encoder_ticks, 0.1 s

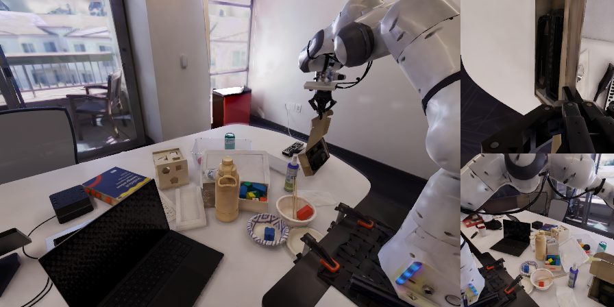R joints -21 53 -33 -70 22 112 27, 537 -507 304, -10 -2 -99, 98 17 -10, 3. Camera 45 526 662, 65 -59 -48, -66 -75 2
1814,2651,1674,1256,2297,3327,2355,3

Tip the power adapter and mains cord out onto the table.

1814,2651,1674,1256,2297,3327,2355,0
